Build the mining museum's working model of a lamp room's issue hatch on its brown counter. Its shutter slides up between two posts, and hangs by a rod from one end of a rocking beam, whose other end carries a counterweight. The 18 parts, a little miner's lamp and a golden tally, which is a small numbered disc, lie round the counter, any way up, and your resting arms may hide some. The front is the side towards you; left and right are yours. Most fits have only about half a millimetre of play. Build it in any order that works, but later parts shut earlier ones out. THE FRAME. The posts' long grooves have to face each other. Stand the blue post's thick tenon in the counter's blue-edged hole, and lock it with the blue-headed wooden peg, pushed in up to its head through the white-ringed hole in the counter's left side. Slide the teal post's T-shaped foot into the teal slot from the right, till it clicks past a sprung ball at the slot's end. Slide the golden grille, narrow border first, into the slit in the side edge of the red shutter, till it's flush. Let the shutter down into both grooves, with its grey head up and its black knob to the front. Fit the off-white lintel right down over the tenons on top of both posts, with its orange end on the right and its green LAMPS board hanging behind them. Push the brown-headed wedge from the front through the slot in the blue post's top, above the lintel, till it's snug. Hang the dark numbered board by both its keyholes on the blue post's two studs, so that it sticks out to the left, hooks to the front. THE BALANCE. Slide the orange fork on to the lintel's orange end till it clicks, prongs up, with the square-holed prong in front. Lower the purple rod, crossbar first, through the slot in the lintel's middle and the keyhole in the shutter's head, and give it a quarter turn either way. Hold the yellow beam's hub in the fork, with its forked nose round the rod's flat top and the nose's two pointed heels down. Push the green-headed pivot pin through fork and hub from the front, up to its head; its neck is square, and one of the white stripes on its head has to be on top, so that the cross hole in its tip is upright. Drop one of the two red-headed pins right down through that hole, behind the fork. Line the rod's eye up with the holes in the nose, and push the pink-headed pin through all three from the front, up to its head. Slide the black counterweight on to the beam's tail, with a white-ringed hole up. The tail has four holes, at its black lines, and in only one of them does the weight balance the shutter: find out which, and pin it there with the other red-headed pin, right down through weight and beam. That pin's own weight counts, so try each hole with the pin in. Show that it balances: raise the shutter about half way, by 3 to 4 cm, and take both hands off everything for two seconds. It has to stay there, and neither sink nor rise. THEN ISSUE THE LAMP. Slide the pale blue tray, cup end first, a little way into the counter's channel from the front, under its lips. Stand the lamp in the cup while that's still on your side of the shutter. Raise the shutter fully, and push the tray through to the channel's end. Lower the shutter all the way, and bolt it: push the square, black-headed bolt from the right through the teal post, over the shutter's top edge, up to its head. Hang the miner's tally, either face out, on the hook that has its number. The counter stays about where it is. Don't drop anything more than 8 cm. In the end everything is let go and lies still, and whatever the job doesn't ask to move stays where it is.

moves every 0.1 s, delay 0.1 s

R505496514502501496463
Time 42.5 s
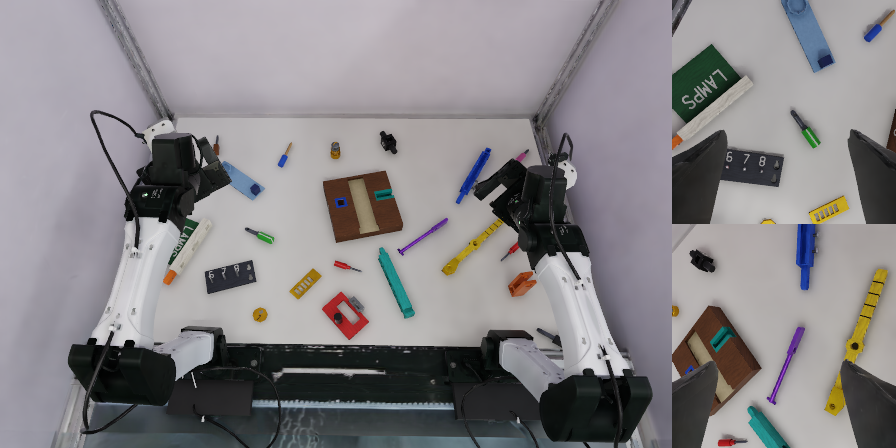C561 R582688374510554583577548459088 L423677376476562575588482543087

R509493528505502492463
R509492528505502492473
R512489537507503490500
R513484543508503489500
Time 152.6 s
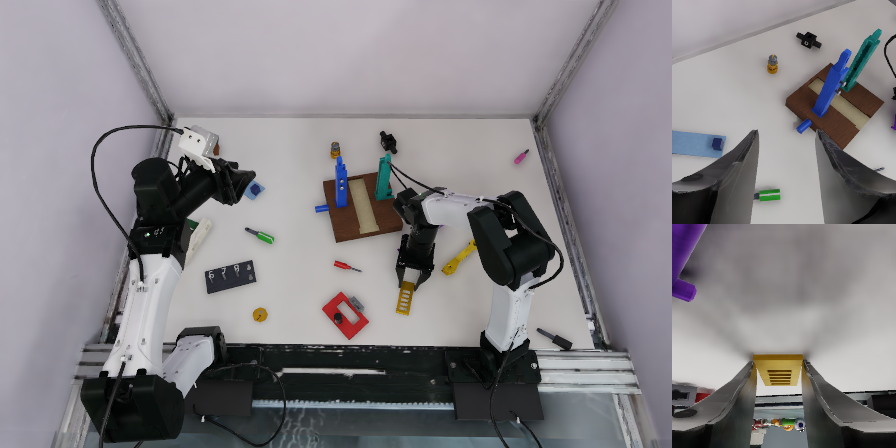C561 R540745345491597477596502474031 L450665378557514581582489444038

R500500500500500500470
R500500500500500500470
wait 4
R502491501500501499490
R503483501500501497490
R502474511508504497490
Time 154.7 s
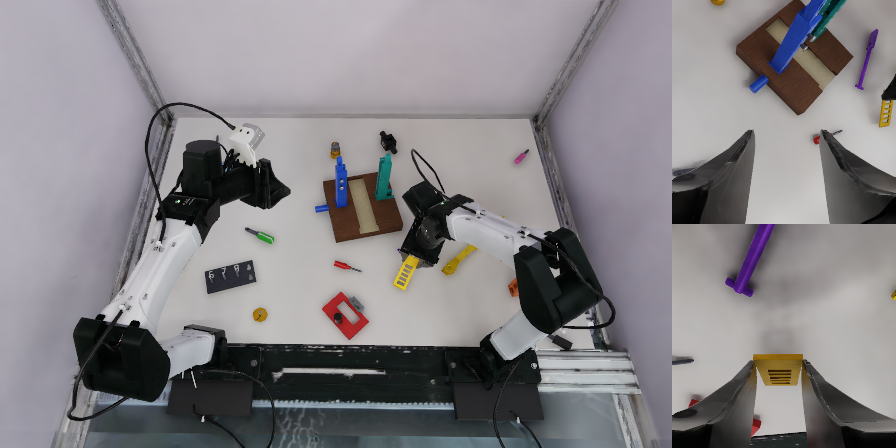C561 R542733357495597525589516456031 L467682378564545563577468444045

R502475529524511503490 L525529485482504507500
R502473530526512504490 L523531483482503508500
R502475527523511504490 L521525484484503507500
R503471528524512505490 L522528480483504509500
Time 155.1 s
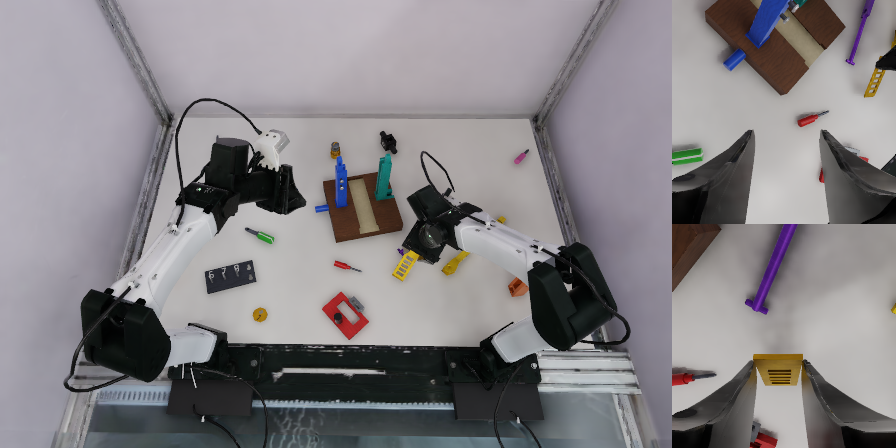C561 R543729361496592540584524452031 L476690375564557551575464445045

R503468530526513506490 L521530478482504511500
R503471526523512505490 L518525480485503510500
R504467526525513506490 L519528475484504511500
R504463527526514507490 L517529471483504513500
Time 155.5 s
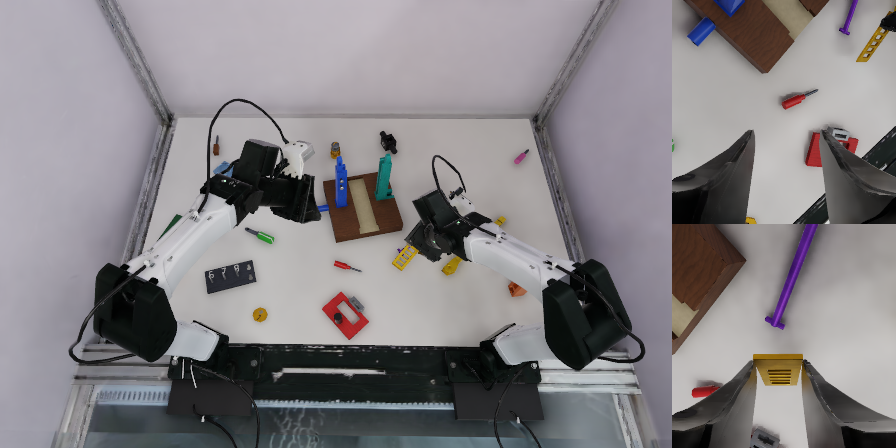C561 R544725365497584554578535449031 L483697370561569538575463446045

R504467524523512506490 L514523476486504511500
R505463524524513508490 L515526472486505513500
R506460525526514509490 L513528468485505516500
R506465521523512508490 L510523472487504514500
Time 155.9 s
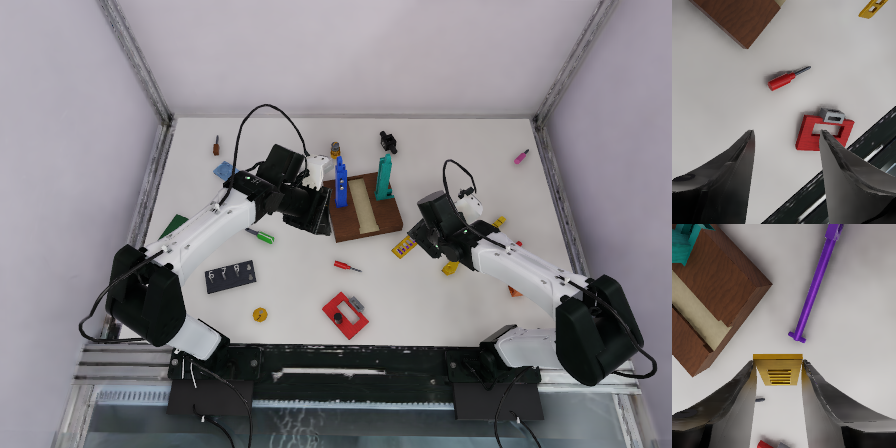C561 R545719369499574567570548448031 L489705363554580524576464446045

R507460521524513509490 L511524468487505516500
R508457522526515511490 L508526465486505518500
R507462519522513509490 L505520471489504515500
R509459517524514511490 L504522466489506517500
